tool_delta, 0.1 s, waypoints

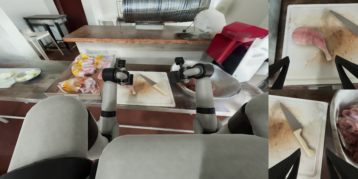R 255 400 487, -6 72 69, 100 0 9, 49. L -74 412 485, 5 71 70, 100 1 -8, 89. Base. Camera 575, 0 72 69, 100 1 0

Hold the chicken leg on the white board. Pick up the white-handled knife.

R501500500500502500501 L501500500499502500500 B505501501
